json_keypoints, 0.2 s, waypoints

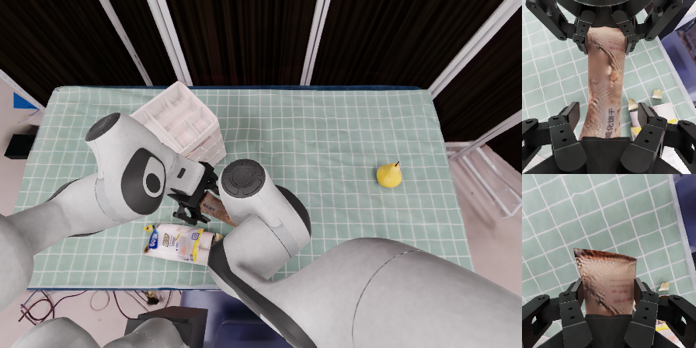R 326 26 140, 0 -1 -100, -96 29 0, 54. L 352 127 176, -13 -42 -90, -96 29 1, 65. Camera 178 -7 869, 36 2 -93, 8 -100 1
{"right": {"points": [326.5, 27.1, 259.6, 361.7, 15.5, 139.7, 291.2, 36.9, 139.5]}, "left": {"points": [368.3, 177.4, 283.5, 311.3, 139.1, 176.2, 393.1, 114.3, 175.7]}}

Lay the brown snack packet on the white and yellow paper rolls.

{"right": {"points": [326.5, 27.1, 259.7, 361.6, 15.4, 139.8, 291.3, 36.9, 139.6]}, "left": {"points": [369.9, 164.5, 249.5, 313.9, 129.1, 140.7, 395.4, 102.8, 140.9]}}
